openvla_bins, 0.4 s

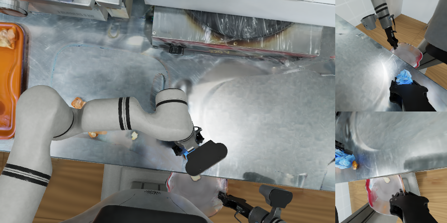R 181 275 884, -50 -17 85, 81 25 53, 4. L 66 105 780, 18 32 93, -86 52 -1, 37. Camera 808, 4 2 -100

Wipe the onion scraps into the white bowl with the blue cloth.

128 128 128 128 128 128 0 148 169 129 127 127 157 0
